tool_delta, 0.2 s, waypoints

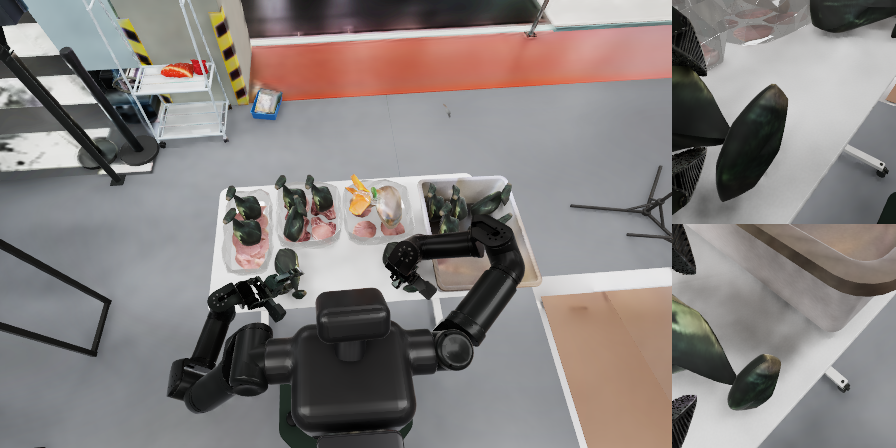R 278 1290 511, 32 89 32, -62 46 -64, 95. L -155 1328 499, 63 61 47, -48 79 -38, 64. Camera 1374, -1 87 49, 100 1 0

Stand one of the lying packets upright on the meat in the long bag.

R500500500500500500500 L505463480503499495460
